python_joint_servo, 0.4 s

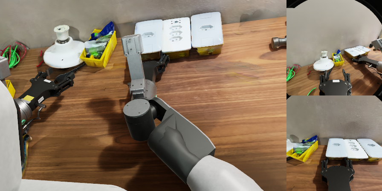R joints 24 10 -54 -83 37 14 -46, 570 16 21, 94 11 -33, 11 -99 0, 69. L joints 5 68 31 -116 -58 -4 19, 475 240 76, 91 -29 -30, -30 -95 1, 69. Camera -3 -202 704, 53 26 -81, 14 -97 -22
right.servo_j([0.417, 0.177, -0.934, -1.454, 0.652, 0.251, -0.807])
right.gripper.move(0.069)
left.servo_j([0.080, 1.190, 0.547, -2.032, -1.019, -0.063, 0.325])
left.gripper.move(0.069)

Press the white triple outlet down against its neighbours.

right.servo_j([0.315, 0.242, -0.957, -1.685, 0.633, 0.316, -0.918])
right.gripper.move(0.070)
left.gripper.move(0.070)
